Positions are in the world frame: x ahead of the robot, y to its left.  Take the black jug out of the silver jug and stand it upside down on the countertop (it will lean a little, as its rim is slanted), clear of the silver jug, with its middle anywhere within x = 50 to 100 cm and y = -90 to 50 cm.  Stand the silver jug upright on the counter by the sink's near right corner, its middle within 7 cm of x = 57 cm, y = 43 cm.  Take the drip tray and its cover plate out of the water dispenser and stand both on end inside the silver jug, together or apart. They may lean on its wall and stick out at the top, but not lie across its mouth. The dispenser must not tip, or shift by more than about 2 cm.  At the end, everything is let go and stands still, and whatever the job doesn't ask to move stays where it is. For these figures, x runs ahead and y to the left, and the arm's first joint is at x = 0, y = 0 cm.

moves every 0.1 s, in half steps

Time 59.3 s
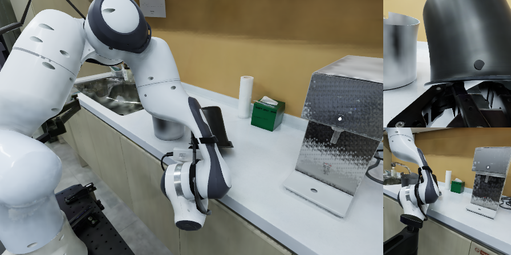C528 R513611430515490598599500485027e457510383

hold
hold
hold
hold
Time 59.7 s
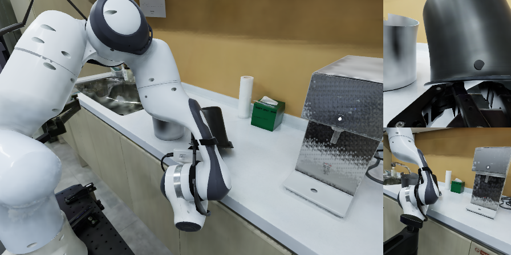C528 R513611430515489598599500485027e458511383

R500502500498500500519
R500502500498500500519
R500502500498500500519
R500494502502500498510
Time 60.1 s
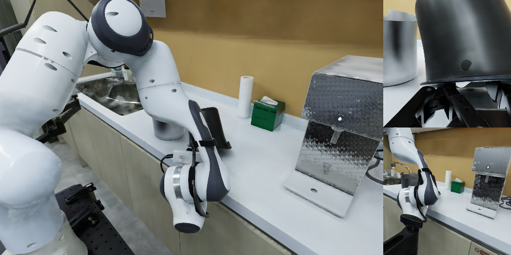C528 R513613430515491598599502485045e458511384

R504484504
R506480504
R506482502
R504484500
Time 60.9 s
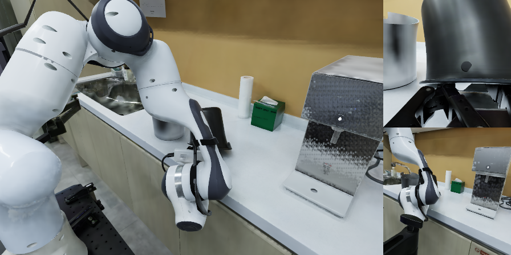C528 R514611431514489598599501486045e458511384

R498496494
R492510472484502502500
R490524450470500504500
R484538436456500506500
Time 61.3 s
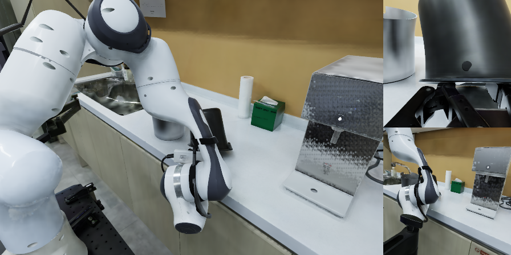C528 R514613426516497599599500484045e456509383

R480540434448498508500
R478540440446498510500
R476540444446498512500
R476534446450498512500
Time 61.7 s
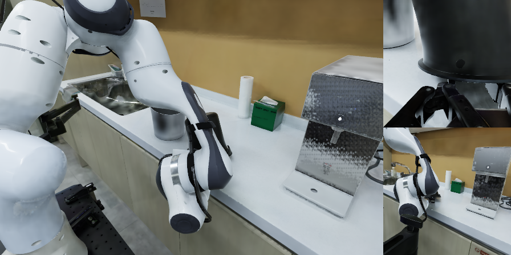C528 R513620416516523596599499483045e450501380

R476530444454496510500e452438458
R478516440462496508500e464444450
R482502434470498508500
R486464440466498508500
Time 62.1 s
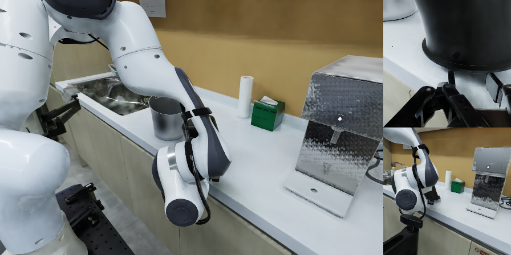C528 R510624406514542589599500484045e443493374

R488432448460498508500
R490394466454498508500
R486370480456500508500
R484388496474500506500e480448118
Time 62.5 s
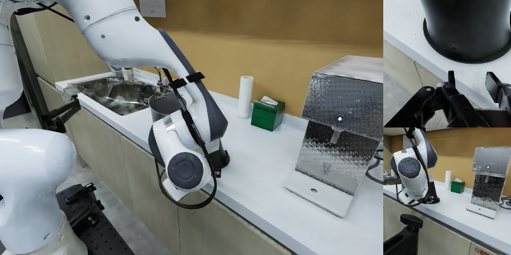C528 R508620396509569572599501486045e434481351

R496390514e496480186
R516382538516502492500
R520398540524504490500
R516440510514502492500
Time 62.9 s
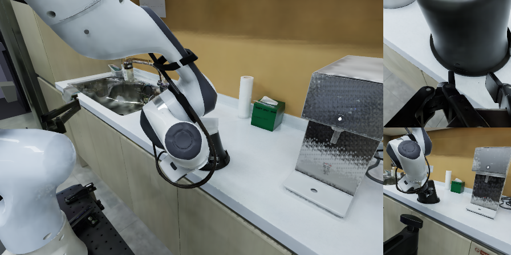C528 R507608400510567573599502485045e434478321

R512472496504500494500
R512490492
R514498492494498494500
R514500492494500496500
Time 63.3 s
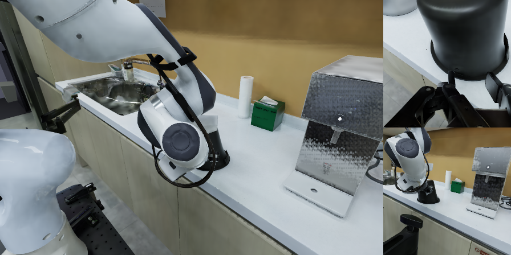C528 R507606400510566575599501485045e434479315

R512498494
R512498496
R510496498
R508498500
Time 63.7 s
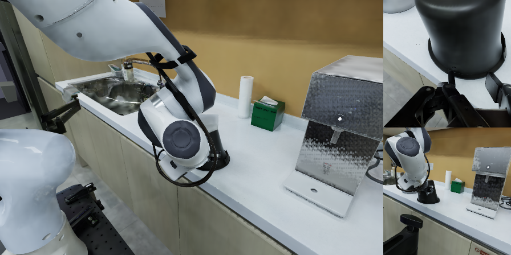C528 R508606399511567574599500485045e434478315

R504500500
hold
hold
hold
R474474522488490494500
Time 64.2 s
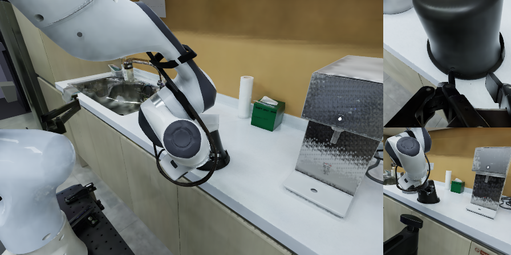C528 R509606399511567573599500485045e433478315

R450444544476480488500
R426418566468472484500
R412402574468470482500
R408402567468470480500
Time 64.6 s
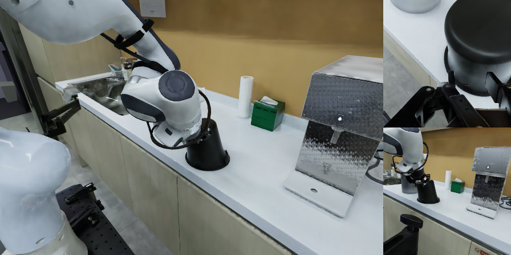C528 R499595410506579561600491501045e423477314

R408406557468472480500
R416424548472474482500
R422440544474474486500
R434454536476478490500
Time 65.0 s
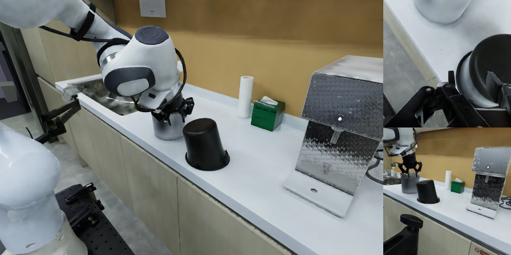C528 R487583421508587549597482517045e410477314

R440460542476478492500
R444464552476478492500
R444466560476478492500
R460476544482484494500e482498530
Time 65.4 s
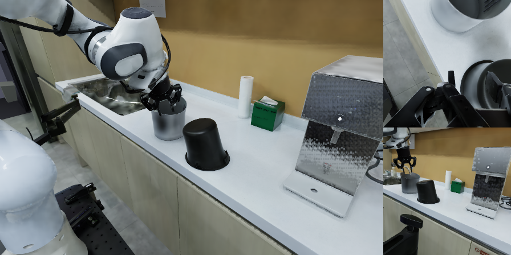C528 R478578429509591540593478529045e405477317

R462486548480486494500e492494542
R464492554478484494500
R456494568476482494500
R466496558480484496500
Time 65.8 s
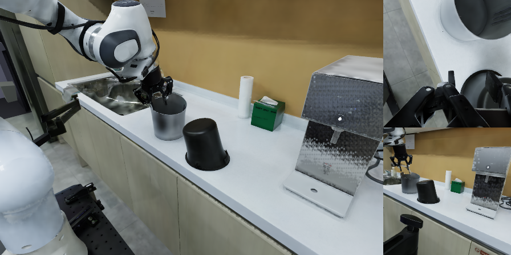C528 R471576437511594532589476539045e403476322

R466498562480484496500
R466502566478484496500
R462502572476484494500
R468500564480486496500
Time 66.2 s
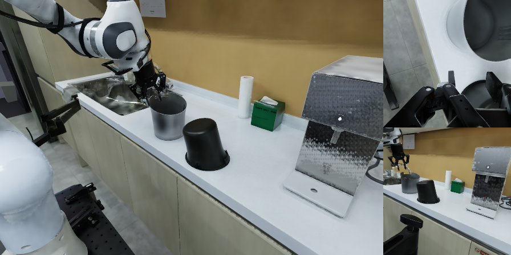C528 R465576446513596524585476547045e406475329

R472500558482488498500
R478500550484488498500
R482500544486490498500
R482500538486490500500
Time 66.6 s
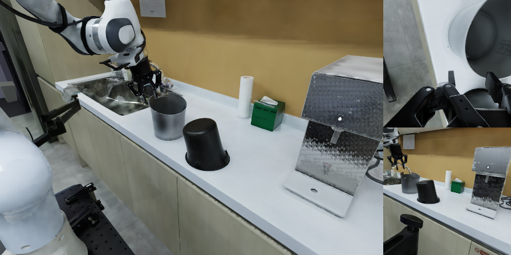C528 R461576453515597518582477553045e409475336

R484500530488492500500
R486498526490492500500
R488498522490494500500
R488498518490494500500
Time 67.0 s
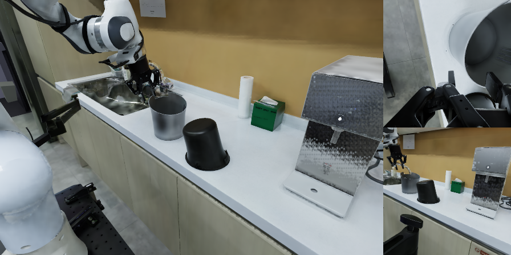C528 R459577457516598516580478556045e411475339

R488498518492494500500
R488498518492494500500
R492498512492496500500
R494498508494498502500
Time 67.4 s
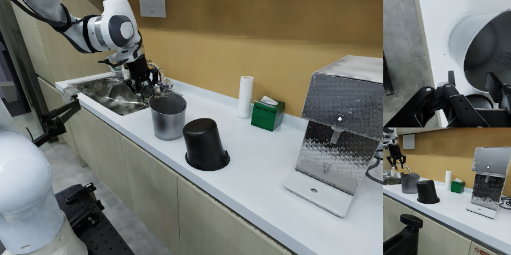C528 R458577460516598514579478558045e413475341

R496498504494498502500
hold
R498496500
R496496498
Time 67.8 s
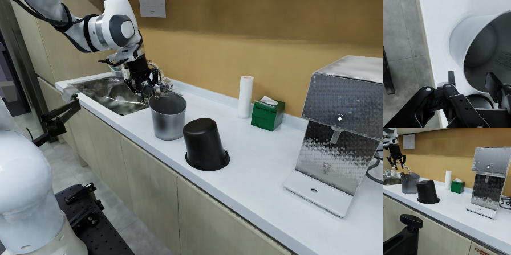C528 R458577460516598513579479558045e413476342

R498496500
hold
hold
hold
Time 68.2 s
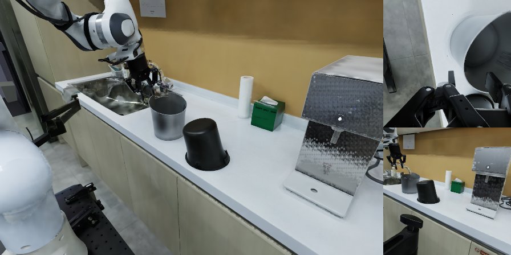C528 R457576460516598512579480558045e413476343

hold
hold
hold
hold
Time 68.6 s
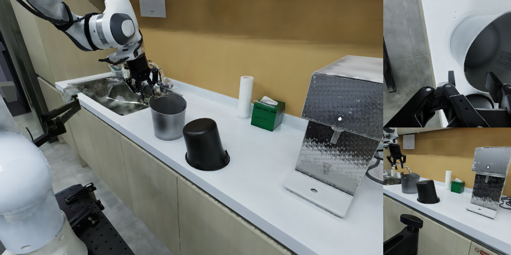C528 R458576460516598511578481559045e414476343

R504530504500498500493
R508556508500500500493
R510568510502500500495
R510576514504500500494
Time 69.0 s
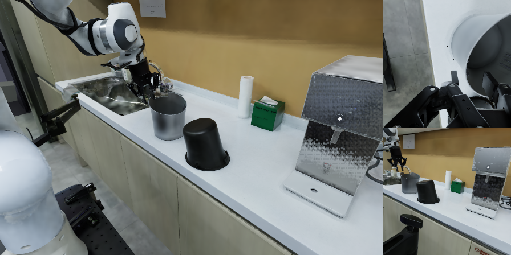C528 R459582460515598510577482561037e416476346

R508570514504502500494
R506560512504504500494
R504550512506504498500
R502540510506504498500
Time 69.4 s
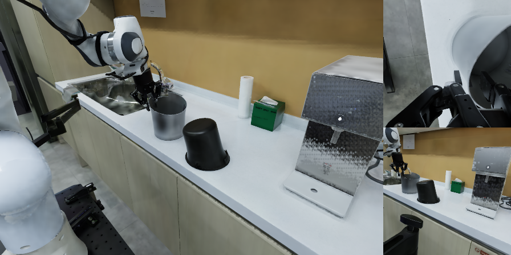C528 R460591462514598510577483561031e420477351

R502532506506504498500
R500522504506506498500
R500520504506506498500
R500520502506504498500
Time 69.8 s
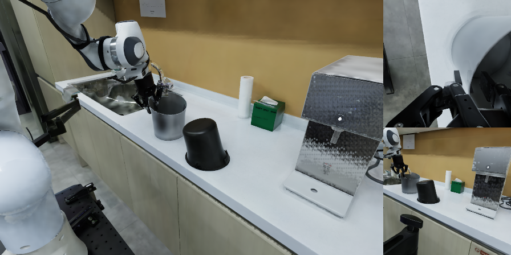C528 R461594463514598510577483561031e422478353

R498522502506504498500
R500524502506504498500
R498520502506504498500
R498516500506504498500
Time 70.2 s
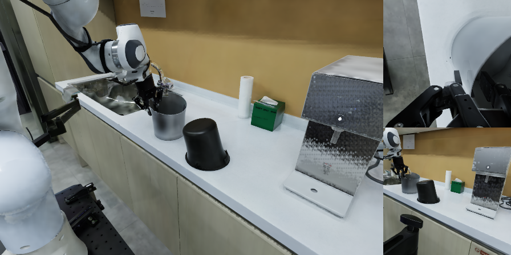C528 R461596463514598510577482561031e423478354

R498510500506504498500
R498506500506504498500
R498506500506506498500
R496506498506504498500
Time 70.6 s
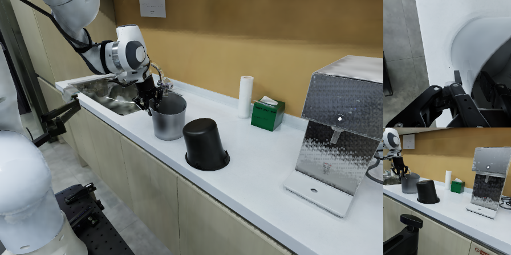C528 R461597463515598511577482561031e423479354

R496506496
R496502496
R498498496
R500494498
